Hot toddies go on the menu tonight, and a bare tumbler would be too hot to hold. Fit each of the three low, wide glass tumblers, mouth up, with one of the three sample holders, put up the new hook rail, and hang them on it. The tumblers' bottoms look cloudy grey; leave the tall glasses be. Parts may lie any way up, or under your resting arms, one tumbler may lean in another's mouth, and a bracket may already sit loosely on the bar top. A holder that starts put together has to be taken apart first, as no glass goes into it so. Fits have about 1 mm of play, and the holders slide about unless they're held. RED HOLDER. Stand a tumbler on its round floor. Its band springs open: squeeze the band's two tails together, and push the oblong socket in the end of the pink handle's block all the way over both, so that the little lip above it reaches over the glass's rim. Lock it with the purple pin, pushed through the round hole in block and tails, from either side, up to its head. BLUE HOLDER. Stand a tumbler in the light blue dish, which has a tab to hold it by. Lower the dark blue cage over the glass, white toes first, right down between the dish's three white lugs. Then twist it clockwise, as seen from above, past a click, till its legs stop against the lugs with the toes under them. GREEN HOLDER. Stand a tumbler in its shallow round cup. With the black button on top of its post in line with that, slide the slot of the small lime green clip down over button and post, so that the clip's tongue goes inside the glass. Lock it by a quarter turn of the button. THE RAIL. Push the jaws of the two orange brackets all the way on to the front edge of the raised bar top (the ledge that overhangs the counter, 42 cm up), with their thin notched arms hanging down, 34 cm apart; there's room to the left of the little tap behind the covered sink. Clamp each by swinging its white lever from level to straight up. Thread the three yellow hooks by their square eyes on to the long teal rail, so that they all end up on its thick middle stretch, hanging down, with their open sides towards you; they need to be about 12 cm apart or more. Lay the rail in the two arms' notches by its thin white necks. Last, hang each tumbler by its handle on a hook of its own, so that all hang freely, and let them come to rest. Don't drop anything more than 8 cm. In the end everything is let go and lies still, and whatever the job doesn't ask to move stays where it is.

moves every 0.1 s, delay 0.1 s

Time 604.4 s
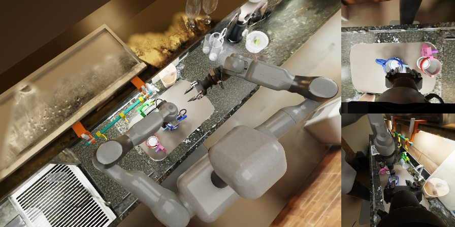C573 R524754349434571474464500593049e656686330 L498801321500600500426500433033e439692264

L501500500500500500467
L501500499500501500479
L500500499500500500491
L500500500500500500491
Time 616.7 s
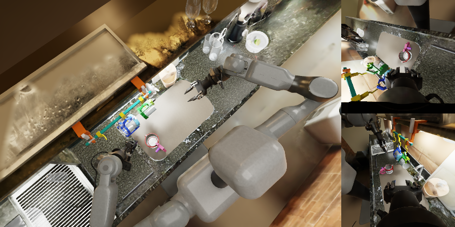C573 R524754349434571474464500593049e656686330 L458770290522588541466547418025e430712172

L516511501486509511500e477501553
L516519501486509510500
L513528499486508509500
L510530500487506508500
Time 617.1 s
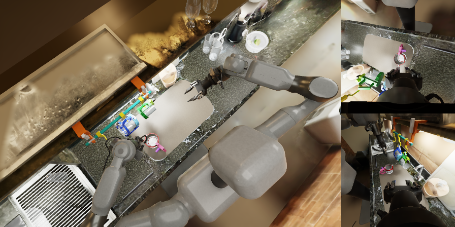C573 R524754349434571474464500593049e656686330 L464776290511597521449523417025e422711191

L507527499490504506500
L505521499493504505500e496488528
L503518498493503504500e498483523
L501514500495502504500
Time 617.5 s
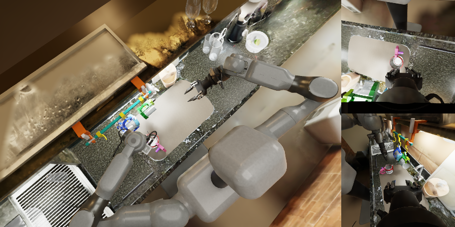C573 R524754349434571474464500593049e656686330 L467786289505600508443509419025e420709205

L500512501496501503500
L501510500496501502500
L500509499497501501500e501482512
L499507499498500501500e502477510
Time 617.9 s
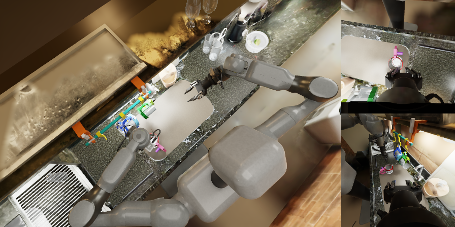C573 R524754349434571474464500593049e656686330 L468790290502600504441504420025e419706212

L497505499498500502500
L499505500498500502500
L500505500498500502500e502486511
L500506500e503482512
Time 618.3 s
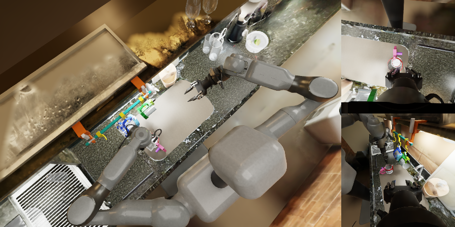C573 R524754349434571474464500593049e656686330 L468792289500600501440501420025e420701215

L498503500
L497501500
L498501500
hold
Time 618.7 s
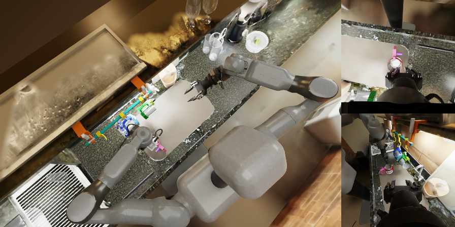C573 R524754349434571474464500593049e656686330 L468793289499600501440500420025e420697217

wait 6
L500503500499501499506
L500506500499502499506
L500512499
L501514499e501494505
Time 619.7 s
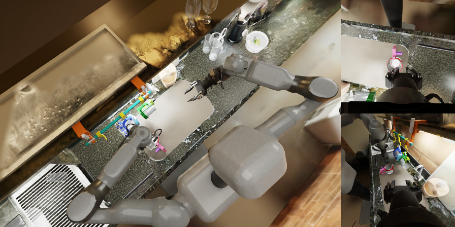C573 R524754349434571474464500593049e656686330 L467795290500600501439500421030e421697217

L501514498e502491506
L499510499
L499508499
L501507500
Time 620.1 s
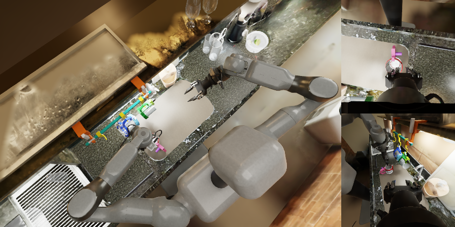C573 R524754349434571474464500593049e656686330 L467800289500600500439500421030e421696219

L501506500
L501506500e501494504
L500506499e502493503
L499504499
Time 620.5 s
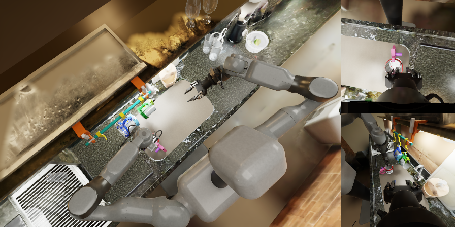C573 R524754349434571474464500593049e656686330 L468802289500600500439500421030e421696221

L500504500
L500502500
hold
hold
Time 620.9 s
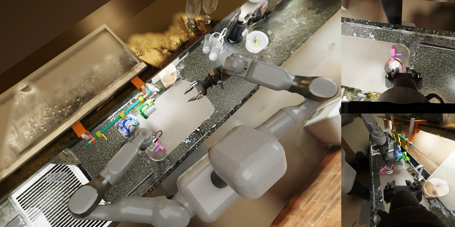C573 R524754349434571474464500593049e656686330 L468803289500600500439500421030e421695221

hold
L500500500500500500470
L500500500500500500470
L500500500500500500481
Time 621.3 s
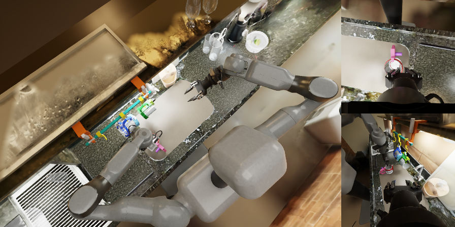C573 R524754349434571474464500593049e656686330 L468803290500600500439500421008e421695221

L500500500500500500493
L500500500500500500492
L500500500500500500492
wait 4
L503488497501497497492
L505476494501495495492
L509478492503492492492
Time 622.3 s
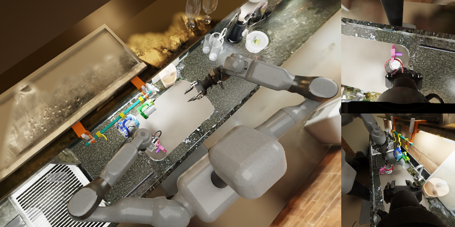C573 R524754349434571474464500593049e656686330 L469799287504600499443502418009e421696215

L512488489505489489492
L514495484504487486492
L514496485504488486492
L510495486504488487492
